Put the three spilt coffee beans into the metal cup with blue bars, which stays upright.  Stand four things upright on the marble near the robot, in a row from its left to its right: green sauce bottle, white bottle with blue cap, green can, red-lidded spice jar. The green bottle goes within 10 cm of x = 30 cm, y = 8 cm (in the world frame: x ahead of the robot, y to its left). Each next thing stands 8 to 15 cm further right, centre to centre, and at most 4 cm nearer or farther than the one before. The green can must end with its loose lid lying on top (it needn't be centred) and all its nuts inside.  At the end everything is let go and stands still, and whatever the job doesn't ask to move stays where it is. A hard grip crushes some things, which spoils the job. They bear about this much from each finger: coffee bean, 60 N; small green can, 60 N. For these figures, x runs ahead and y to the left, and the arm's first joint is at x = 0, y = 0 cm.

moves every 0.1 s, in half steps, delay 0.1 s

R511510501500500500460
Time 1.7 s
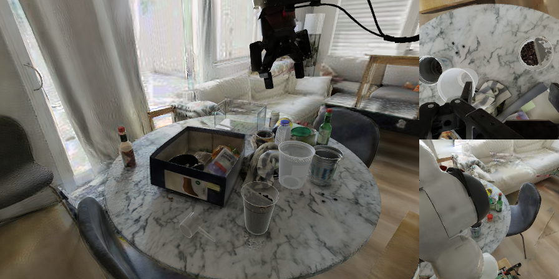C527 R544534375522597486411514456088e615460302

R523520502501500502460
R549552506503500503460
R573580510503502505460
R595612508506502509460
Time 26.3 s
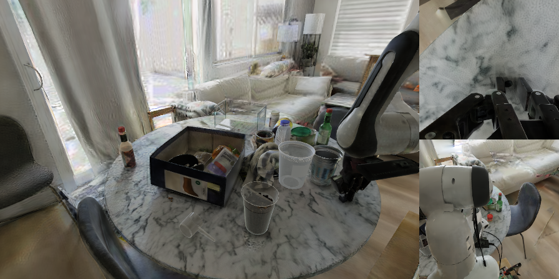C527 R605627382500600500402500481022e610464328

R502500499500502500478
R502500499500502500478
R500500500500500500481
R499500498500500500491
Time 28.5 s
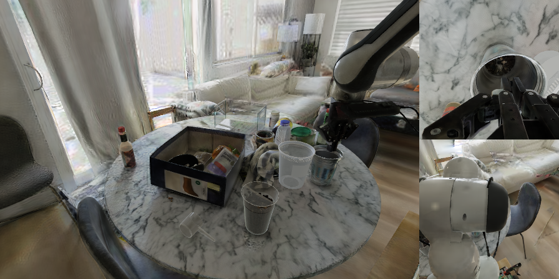C527 R597598406499600501402499480010e620461313

R500572516
R501552510
R500528508
R500510506
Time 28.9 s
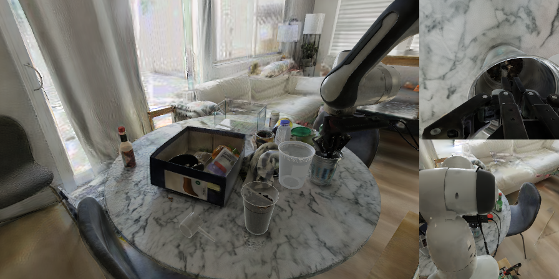C527 R598607408500600500402500480010e614463323

R497500505
R497496503
R496498501
hold
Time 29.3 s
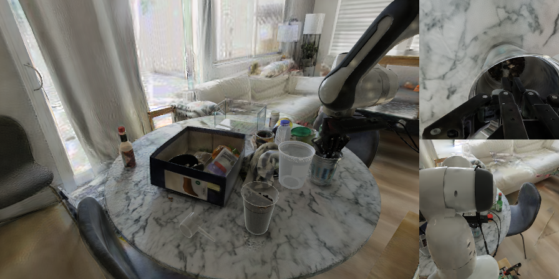C527 R598608408501600500402501480010e613463324

hold
hold
hold
hold
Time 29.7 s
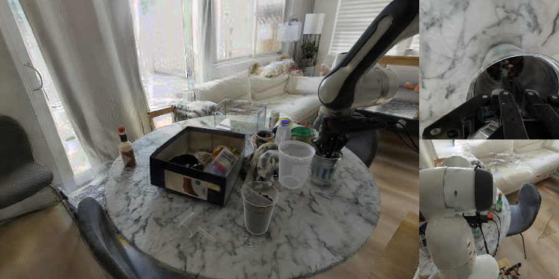C527 R597608408500600500402500479010e613463324

hold
R502498499500500500514
R502498499500500500513
R502484499500500500512
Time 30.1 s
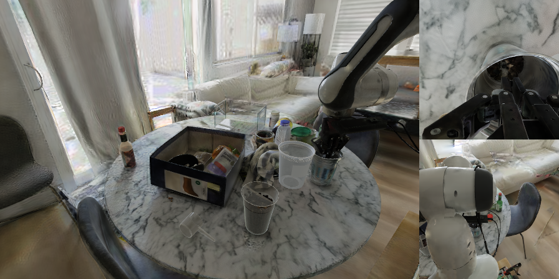C527 R597608408500600500402500479014e613463324

R499472498
R502444499
R504420499
R518394520498502499500
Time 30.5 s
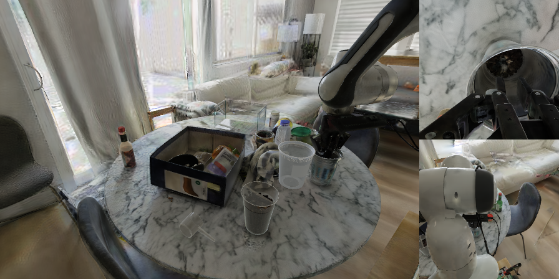C527 R597605410500600501402500479022e614463323

R530380542498506499500
R547376570495512497500
R562380593493516496500
R571394612490518494500
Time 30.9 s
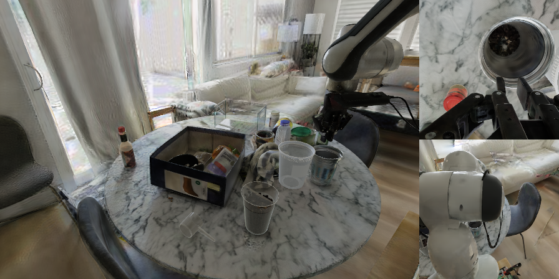C527 R599589417498600501402498481022e619461318

R572406624490518494500
R570424633488518495500
R568436641486518493500
R568448648484518494500
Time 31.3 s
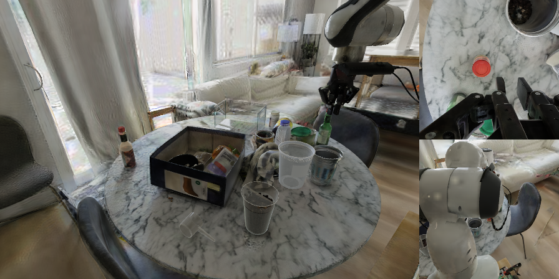C527 R610570437498600499400497492022e616464326

R569454653484518494500
R570476655484516494500
R569494653486514493500
R561522637486510493500
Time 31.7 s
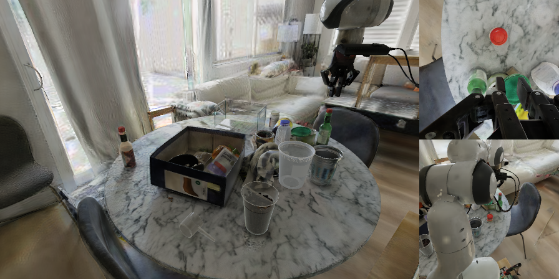C527 R618563455498600495400498500022e611470341

R553540623488508495500
R539554595489506497500
R531560572491504498500
R520552544491502498500
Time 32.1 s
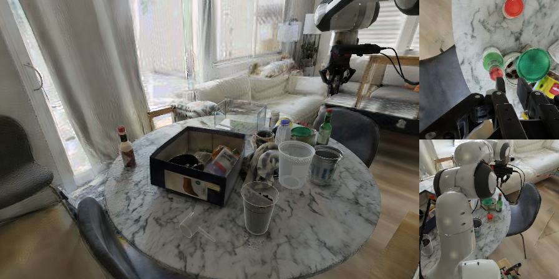C527 R626567472499600493400500504022e609483358

R513542526492502500500
R507524511494502502500
R502512501495502503500
R503504497495502503500
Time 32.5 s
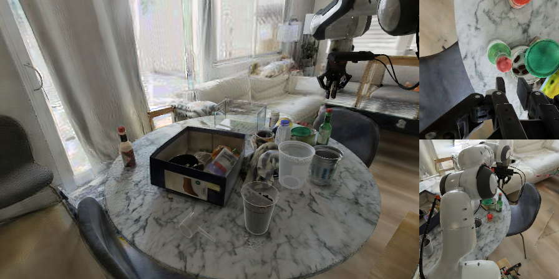C527 R627573477501600492400501504022e609489364

R502504493495502503500
R504506493495502503500
R504508491495502503500
R505508495
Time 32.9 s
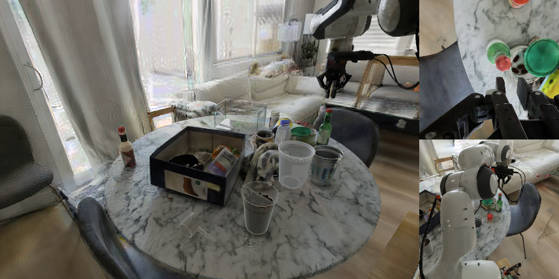C527 R627572477500600491400501504022e609490365

R505504497
hold
hold
hold
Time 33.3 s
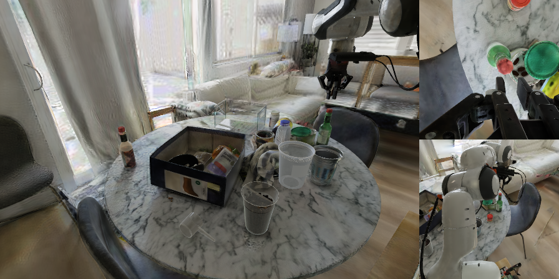C527 R628573476499599490400499505022e611490365

hold
hold
hold
hold
R501506496499500498530
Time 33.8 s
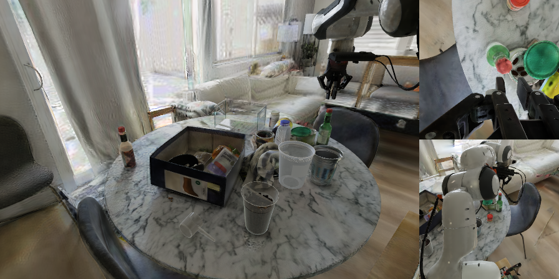C527 R628573477499599490400499504022e611490366

R500512494499500498530
R497526488499500498527
R496536485499500498518
R495554483501502498509
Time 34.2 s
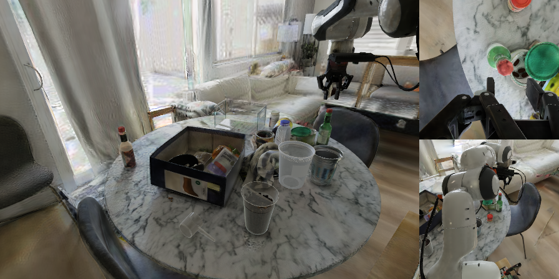C527 R628575476499599488400500504047e611491366

R496568485
R497580488
R498586492
R499580496
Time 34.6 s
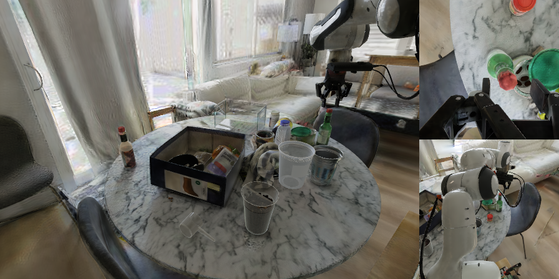C527 R627584474499599487400500504052e610491366

R498570499
R498552501
R497536503506500500500
R497520503507500502500
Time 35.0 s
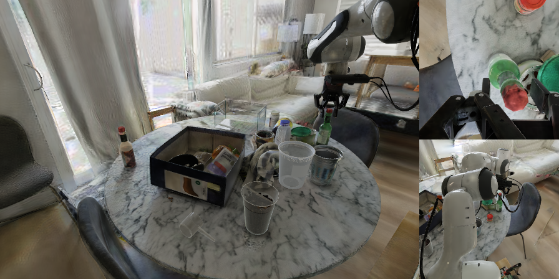C527 R628594473501599487400501504052e609493368

R497510505507500502500
R497504503507500502500
R497504505507500502500
R497504503507500502500
R497504503507500502500
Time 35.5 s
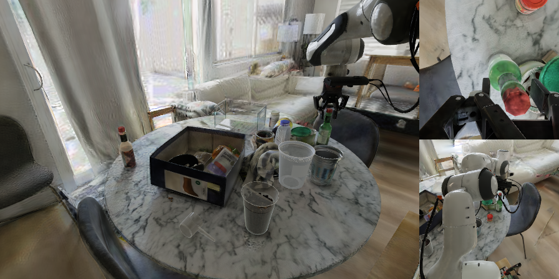C527 R628595473501599487400502504052e609494368

R496502501
R495500497
R495496495
R497494495
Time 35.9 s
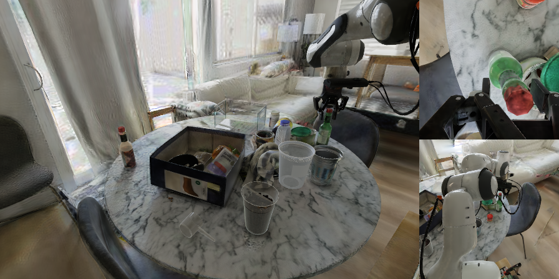C527 R628597474501599489400501505052e609494368

R498492494
R499494496
hold
hold
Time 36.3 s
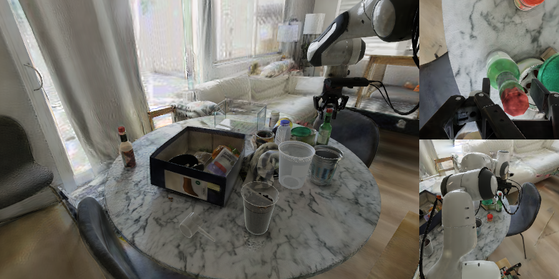C527 R627596473500599490400500504052e609493367

hold
R502504501
R503502503
R503502503
R503502503
R503502503
R503502503
R503502503
R503502503
R503502503
hold
R501502504500500500460
R501500502500500500460
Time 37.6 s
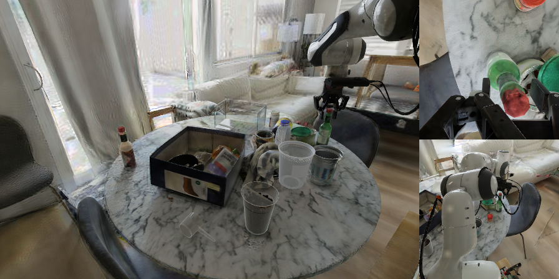C527 R627596473500599490400500504051e609492367

R499500504500500500460
R499500504500500500461
R499500504500500500471
R499500502500500500476
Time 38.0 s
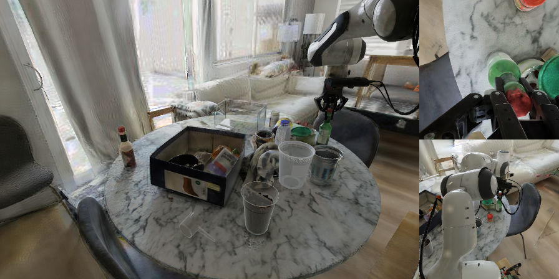C527 R627596473500599490400500504024e609492367

R501500502500500500476
R500500500500500500476
hold
R499486498
R499470498
R501438479
R500408459
R496382412498496501490
R492366368496492501490
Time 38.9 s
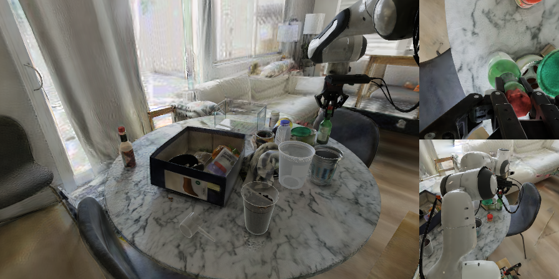C527 R628591474500600491400501504024e609490365

R483370327494486502490
R477380301495480503490
R464396286495472503490
R457410282495468505490
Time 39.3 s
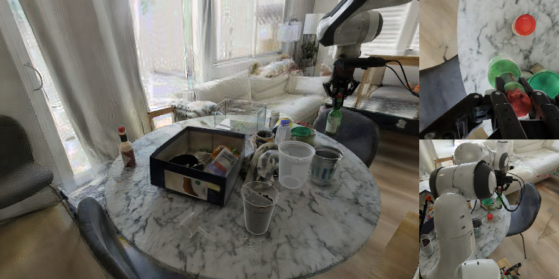C527 R627574459503600491400502498024e610476349

R440420286497462505490
R427426294499460504490
R409434305501456504490
R397442312501454502490
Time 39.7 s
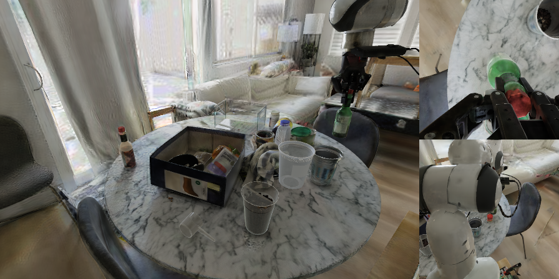C527 R619564434503599489402501481024e617464326

R394456317502452501490
R397466320502452499490
R404482323503452497490
R413492324503452497490
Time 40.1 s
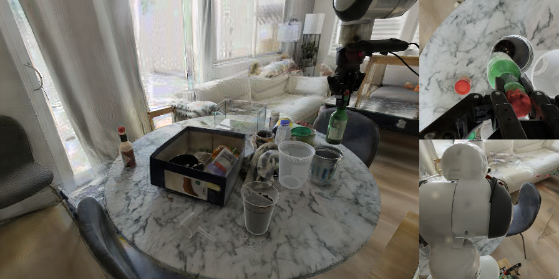C527 R601559411503599489409498459024e625460306

R417504327505454497490
R422510330505454497490
R424518336505454497490
R423526342508456498490
